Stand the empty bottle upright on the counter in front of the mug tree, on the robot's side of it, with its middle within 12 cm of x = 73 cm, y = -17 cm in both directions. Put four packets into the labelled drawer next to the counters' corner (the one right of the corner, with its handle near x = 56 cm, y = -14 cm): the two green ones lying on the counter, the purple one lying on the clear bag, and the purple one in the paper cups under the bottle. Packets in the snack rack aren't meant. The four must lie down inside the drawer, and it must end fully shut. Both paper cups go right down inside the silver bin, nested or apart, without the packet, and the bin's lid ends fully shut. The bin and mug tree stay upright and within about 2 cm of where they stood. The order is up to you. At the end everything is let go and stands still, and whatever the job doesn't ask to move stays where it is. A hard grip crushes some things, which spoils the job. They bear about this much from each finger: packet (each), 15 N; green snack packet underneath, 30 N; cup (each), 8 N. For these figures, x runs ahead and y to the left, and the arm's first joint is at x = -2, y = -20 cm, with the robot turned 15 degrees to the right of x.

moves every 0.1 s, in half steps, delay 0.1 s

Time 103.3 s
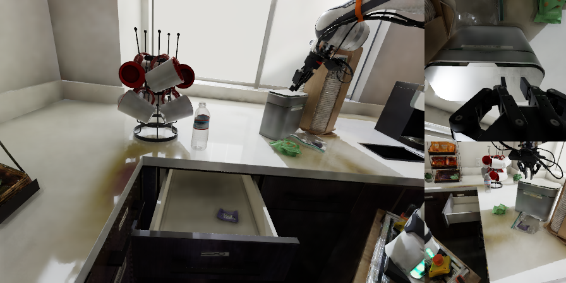C524 R599531487476593529425501433033e646450353

R636498434479568515522
R658512431471586518513
R661528431467598520505
R655536436467602520500
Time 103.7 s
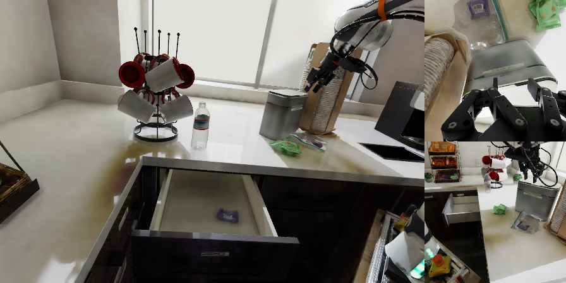C524 R621532480479594528407490465056e653449346

R631558444467604520500
R612578451467604520500
R578612461469600519500
R555638474471598518500
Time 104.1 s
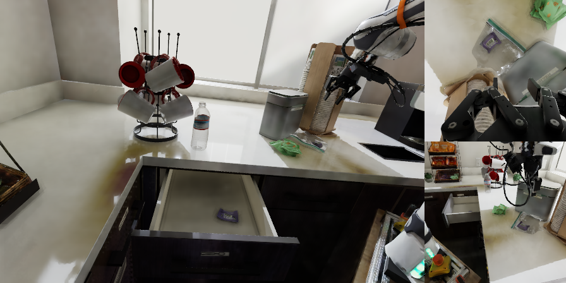C524 R641542472483596523404479516056e656449343

R528656491472592516500
R511666502474586515500
R503646512479572512500
R504622517482560510500
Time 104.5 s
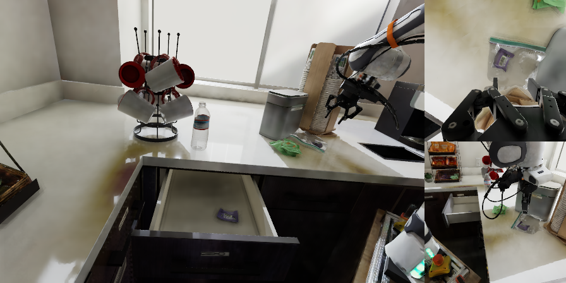C524 R644564469484597518420477555056e653449349

R502576518488542508500
R500538517493528505500
R497512517496518505500
R494500516498514504500
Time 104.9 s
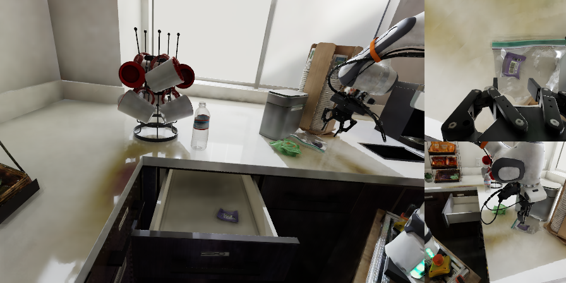C524 R645574469486598516428479566056e649451356

R493496514499510506500
R493498514498510504500
R495500513498508504500
R498502508
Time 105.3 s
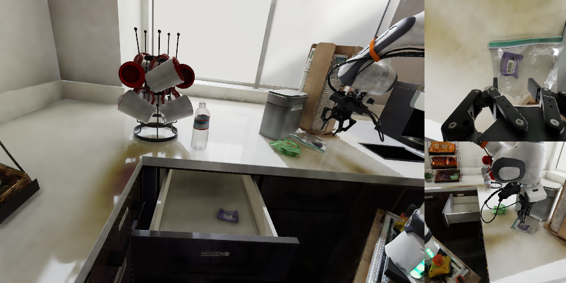C524 R644573470485597517431477569056e649451357

R501506504
R503506501
R503504498
hold
